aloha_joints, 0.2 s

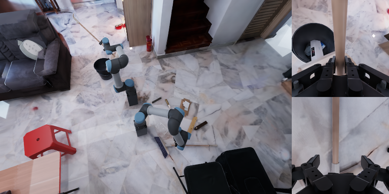R joints -226 -33 96 -344 108 148, 379 -562 102, -9 -36 -93, -25 -89 37, 85. L joints -87 -91 107 -139 -87 -38, -182 826 636, -8 54 -84, 75 59 31, 17. Camera -92 -812 1918, 14 49 -86, 96 -28 0
[-1.514, -1.596, 1.865, -2.419, -1.518, -0.671, 0.20, -3.949, -0.580, 1.669, -6.012, 1.893, 2.579, 0.99]

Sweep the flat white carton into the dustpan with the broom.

[-1.638, -1.667, 1.997, -2.597, -1.439, -0.829, 0.00, -3.949, -0.580, 1.669, -6.012, 1.893, 2.579, 1.00]
